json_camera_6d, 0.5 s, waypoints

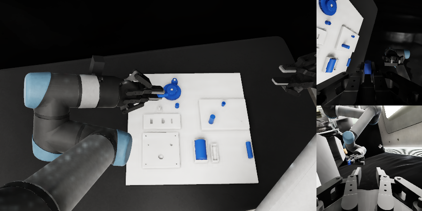R 310 -75 767, -95 4 -32, 20 -71 -68, 30. L -7 -31 782, 89 1 46, 33 -71 -62, 11. Camera 900, 0 -48 -88
{"right": {"position": [0.310, -0.075, 0.767], "rotation": [0.255, 0.703, -0.664, 0.197, -0.710, -0.676], "gripper": 0.030}, "left": {"position": [-0.007, -0.031, 0.782], "rotation": [-0.323, -0.701, 0.636, 0.326, -0.713, -0.620], "gripper": 0.011}}

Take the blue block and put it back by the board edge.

{"right": {"position": [0.309, -0.075, 0.767], "rotation": [0.255, 0.703, -0.664, 0.197, -0.710, -0.676], "gripper": 0.030}, "left": {"position": [-0.029, -0.016, 0.735], "rotation": [-0.256, -0.702, 0.665, 0.194, -0.711, -0.676], "gripper": 0.000}}
